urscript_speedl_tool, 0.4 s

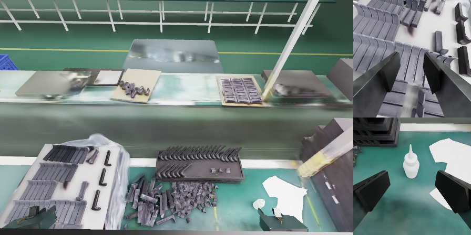R 447 902 193, 1 75 66, 100 -1 0, 69. L -551 824 179, -8 76 64, 98 -7 21, 34. Base. Camera 1003, 1 75 66, 100 -1 0

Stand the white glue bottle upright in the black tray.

speedl(in_tool([0.001, -0.001, 0.059, 0.00, 0.00, 0.01]), a=5) # right
rq_move(32) # right
speedl(in_tool([0.000, 0.000, 0.000, 0.00, 0.00, 0.00]), a=5) # left
rq_move(147) # left
set_base([0.000, 0.000, 0.000])
